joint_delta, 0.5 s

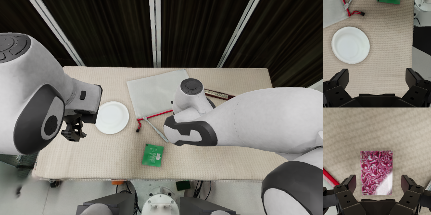R joints 6 18 15 -141 -11 157 94, 441 -66 40, -1 0 -100, -94 33 1, 70. L joints 1 -42 -1 -154 1 112 45, 328 253 312, 1 2 -100, -100 1 -1, 85. Camera 164 26 835, 39 -1 -92, 5 -100 3

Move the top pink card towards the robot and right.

R514536481510474526512501
